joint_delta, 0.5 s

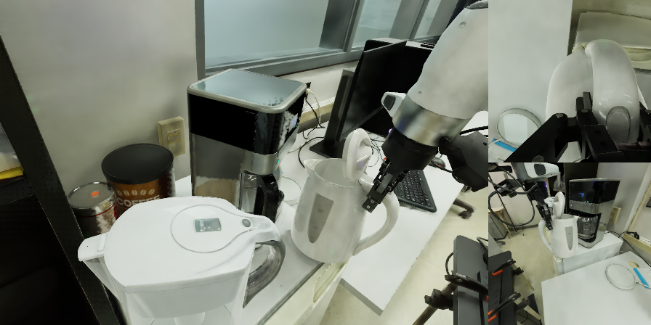R joints 4 -15 4 -152 -7 144 20, 433 47 325, 11 -6 -99, 9 100 -5, 33. Camera 430 525 650, 46 -70 -55, -80 -59 7

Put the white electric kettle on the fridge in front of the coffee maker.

R552484385488566533138467
